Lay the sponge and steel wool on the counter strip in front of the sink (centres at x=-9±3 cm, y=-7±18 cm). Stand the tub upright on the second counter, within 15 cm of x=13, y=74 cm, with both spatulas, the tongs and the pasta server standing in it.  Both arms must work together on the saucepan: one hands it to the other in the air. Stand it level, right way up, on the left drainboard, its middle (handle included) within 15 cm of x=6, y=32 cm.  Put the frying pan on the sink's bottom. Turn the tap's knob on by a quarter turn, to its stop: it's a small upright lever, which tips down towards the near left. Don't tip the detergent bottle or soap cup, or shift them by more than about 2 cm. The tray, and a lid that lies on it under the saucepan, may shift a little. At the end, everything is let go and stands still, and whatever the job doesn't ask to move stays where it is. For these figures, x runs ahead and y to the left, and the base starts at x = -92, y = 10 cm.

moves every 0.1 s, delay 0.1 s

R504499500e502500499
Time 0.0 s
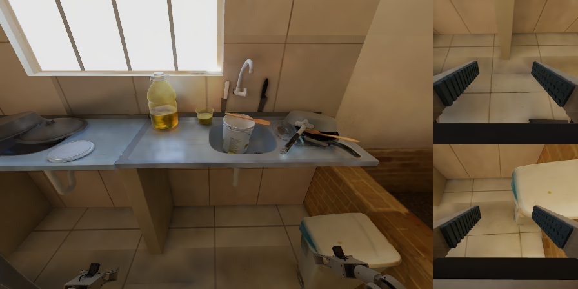C532 R608689351503577564600498498077e617636237 L387703343497573568600503502076e384638224 E500530

R514498501501502500500e507499498
R528496503503505499500e514498495
R543493503505508498500e521496493
R556488503506509498500e527494490
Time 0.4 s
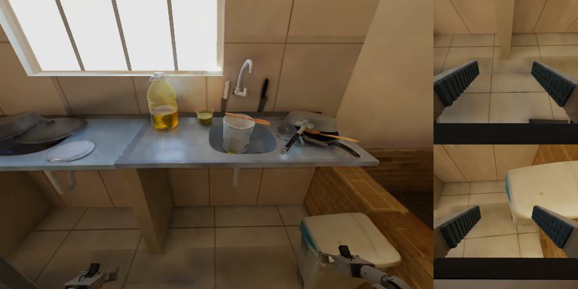C532 R617687352507575566600498492077e621635235 L387703343497573568600503502076e384638224 E500530

R566483502508510498500e532491488
R574475502510511497500e537488486
R580467501511510496500e541483485
R583457500512510496500e544478484
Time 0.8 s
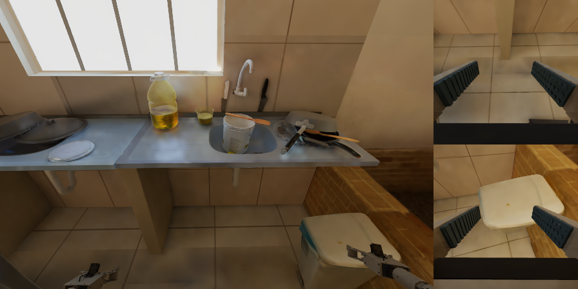C532 R646678353520565573597496477077e635631230 L387703343497573568600503502076e384638224 E500530

R583446499513509496500e545473483
R579435499515506496500e546466481
R572425499516503495500e546460481
R562416499515501495500e544454482
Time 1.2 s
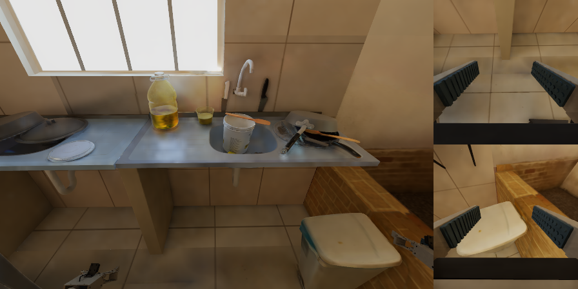C532 R681653353532546583594498465077e654618222 L387703343497573568600503502076e384638224 E500530

R549409500514498496500e541448484
R534404502513495496500e537442485
R518403503512492496500e532437488
R500404505509488496500e526432490
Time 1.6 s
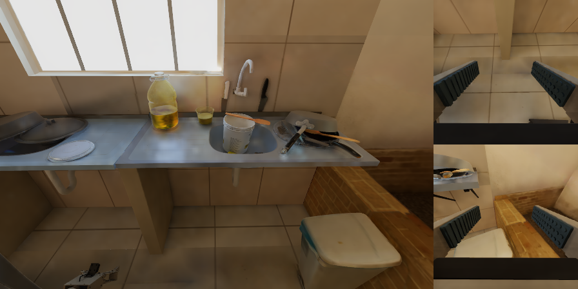C532 R698613354529526592595500470077e671594216 L387703343497573568600503502076e384638224 E500530

R484410505506486496500e520429494
R469417506503485497500e513429497
R457429506499484497500e507428501
R445440505496483497500e500431504
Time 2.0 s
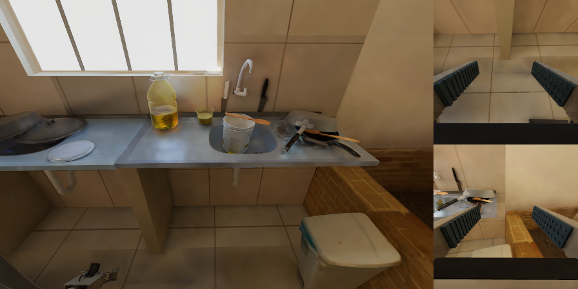C532 R689575356508518598600499492077e679564213 L387703343497573568600503502076e384638224 E500530

R438452502493484497500e494432507
R433465500490485498500e488436510
R433477497488486498500e484440512
R433488494486487497500e480445514
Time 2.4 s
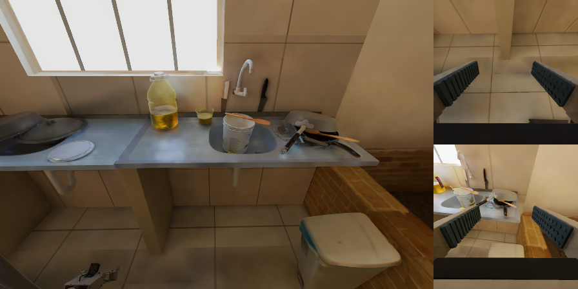C532 R661557357485530594599497516077e675536217 L387703343497573568600503502076e384638224 E500530

R437496491485489496500e477450515
R443503488485491496500e475455515
R449508486485493496500e474461514
R456510485485494496500e475467514
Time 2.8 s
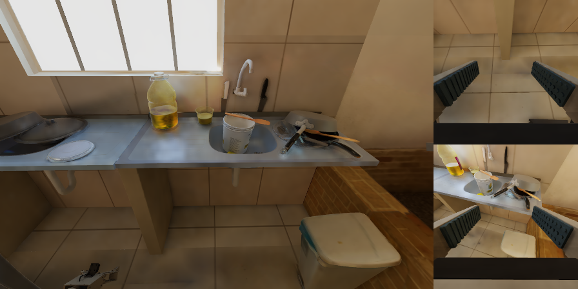C532 R635556352473551582595498532077e666515223 L387703343497573568600503502076e384638224 E500530

R463511485487496496500e477473513
R470511487489497496500e480479511
R477510489491498497500e484484509
R485507492494499498500e488489506
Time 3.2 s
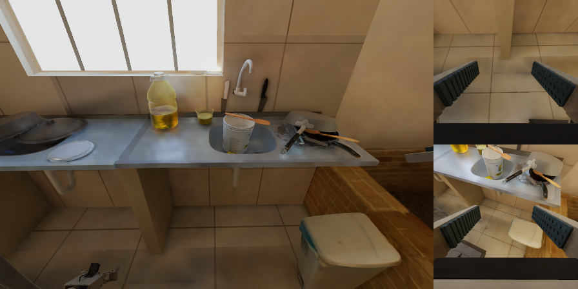C532 R619562345472568568593500538077e656504228 L387703343497573568600503502076e384638224 E500530

R491504495497499499500e493494503
R497502498e497498501
hold
hold
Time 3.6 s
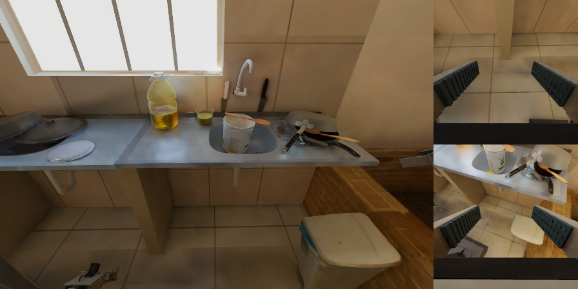C532 R617563344472570566592500539077e654501229 L387703343497573568600503502076e384638224 E500530

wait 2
L499498502e498500500
L497494507502502501500e494499502
L494487513505504502500e488498503
L491480519507505502500e481497505
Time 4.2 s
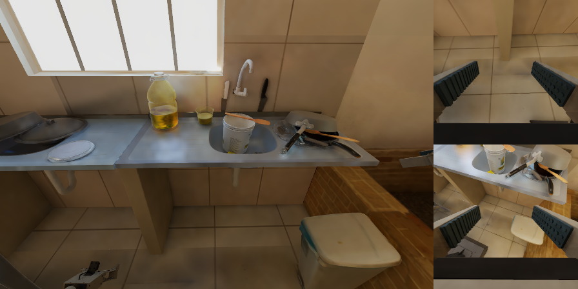C532 R617563344472570566592500539077e654501229 L386701345497572570600504500076e382638225 E500530

L489473525509507503500e475495508
L489466529511509504500e470493510
L489459531512510505500e465490512
L489451533513512506500e461486514
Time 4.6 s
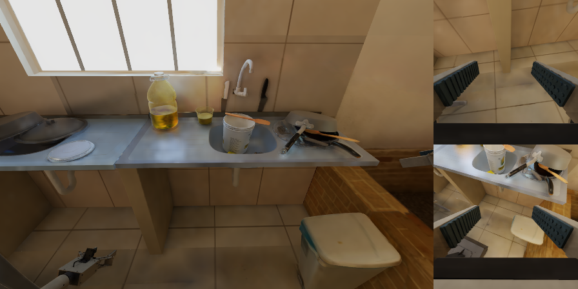C532 R617563344472570566592500539077e654501229 L382688356503561580599509489076e371635229 E500530

L490444534514513506500e458482516
L493438532515514506500e456477517
L497432529516516507500e454471518
L500427525516517507500e454465519
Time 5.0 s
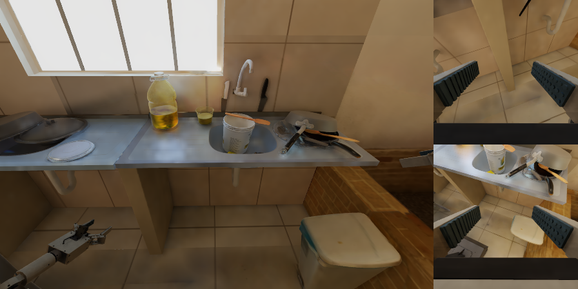C532 R617563344472570566592500539077e654501229 L379663370516542589594522473076e353626236 E500530

L504424520516518508500e455460520
L508421514516519509500e457454519
L512420507515519508500e460448518
L516419500514519508500e465443517
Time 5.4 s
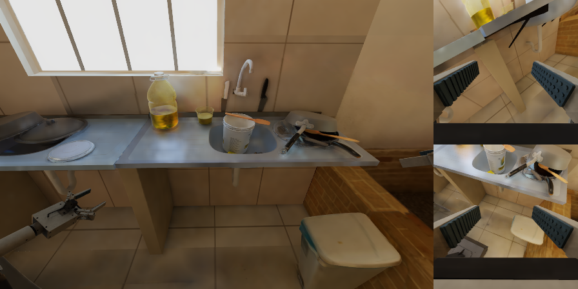C532 R617563344472570566592500539077e654501229 L382629377538523589580540455076e334608244 E500530

L519420493514519509500e469437515
L522422486514520509500e474432513
L524426480512519509500e481430510
L526429475511518509500e488428507
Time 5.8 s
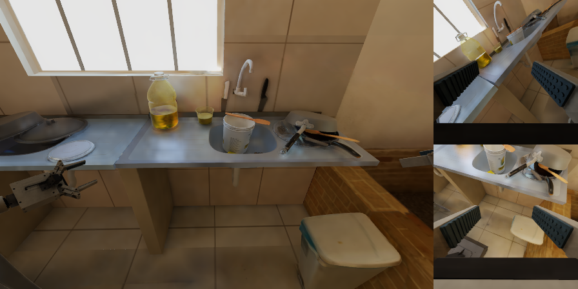C532 R617563344472570566592500539077e654501229 L391594373562511578558560445076e322580250 E500530

L527433470510518509500e494427504
L527438467509518509500e501428501
L528443464508517509500e508430498
L528449462508516509500e513432495
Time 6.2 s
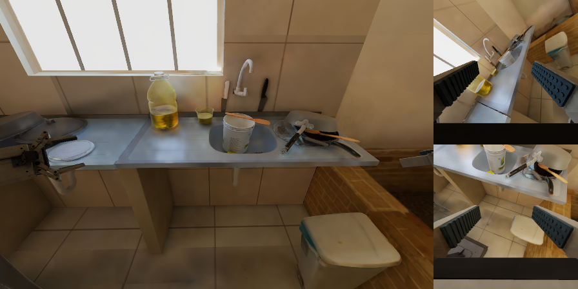C532 R617563344472570566592500539077e654501229 L403565359580510559534574442076e320549251 E500530

L527451461507514508500e518436492
L527457461506513507500e523440490
L526461462505512506500e527445489
L524467464504511507500e529451488
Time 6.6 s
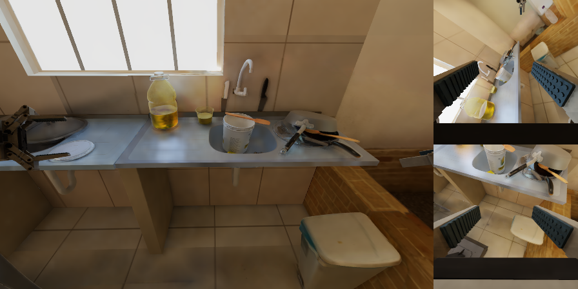C532 R617563344472570566592500539077e654501229 L415545342590514542513582444076e328523247 E500530

L523471466504510506500e530457487
L522474468504509505500e531462487
L520478471503508505500e530467487
L518482475503506504500e528473488
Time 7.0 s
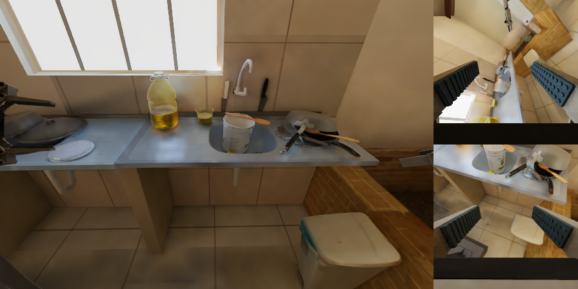C532 R617563344472570566592500539077e654501229 L425532327594519529498585448076e341505242 E500531

L516485478502505503500e525478489
L513488481502504503500e522483491
L510491486502503503500e518487493
L507494490501503502500e513491496
